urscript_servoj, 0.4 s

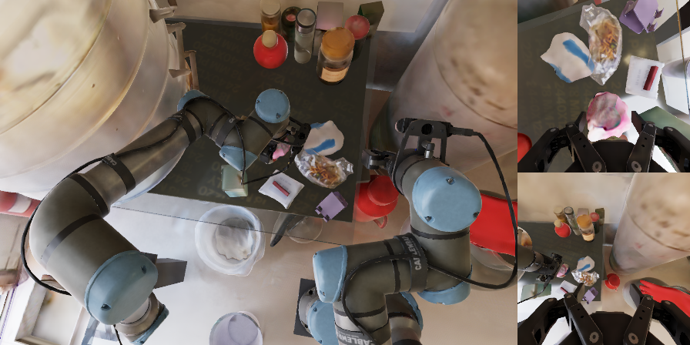R joints -73 -55 -112 -78 82 14, 377 -376 930, 47 -2 -88, 0 -100 3, 88. L joints -120 -112 -97 -60 92 76, 461 -100 624, 0 0 -100, -96 28 0, 87. Camera 139 -179 1681, 21 11 -97, 15 -99 -8
servoj([-1.2775, -0.9536, -1.9585, -1.3535, 1.4329, 0.2454]) # right
rq_move(0) # right
servoj([-2.0863, -1.9566, -1.7002, -1.0475, 1.5981, 1.3326]) # left
rq_move(1) # left

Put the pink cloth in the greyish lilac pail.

servoj([-2.0867, -1.9822, -1.7276, -0.9955, 1.5982, 1.3321]) # left
rq_move(116) # left
